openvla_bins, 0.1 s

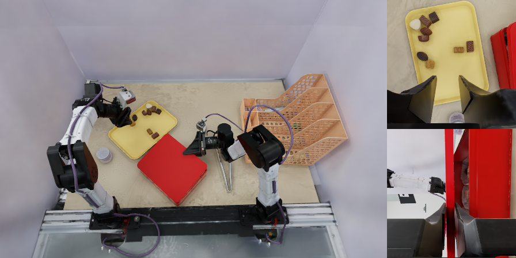R -35 102 969, -100 7 6, 9 42 90, 11. L -293 -48 983, 56 -1 83, 60 70 -40, 40. Camera 979, 2 -51 -86

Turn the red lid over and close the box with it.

128 128 128 128 128 128 0 128 128 128 128 128 128 119
